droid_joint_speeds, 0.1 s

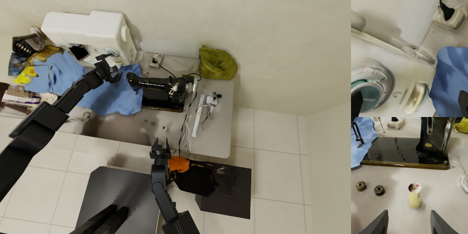R joints -1 50 32 -113 -46 -31 11, 421 -294 79, 94 12 -33, 12 -99 -1, 43. L joints 69 3 -53 19 -4 -14 -9, 774 16 150, 85 -31 -42, -52 -45 -72, 100. Camera 328 -378 891, 27 4 -96, 15 -99 0

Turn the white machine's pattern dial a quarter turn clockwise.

[0.00, 0.02, -0.01, -0.01, -0.01, -0.02, 0.00, 0.56, 0.03, 0.01, -0.01, -0.05, 0.01, -0.01, 0.04, 0.00]
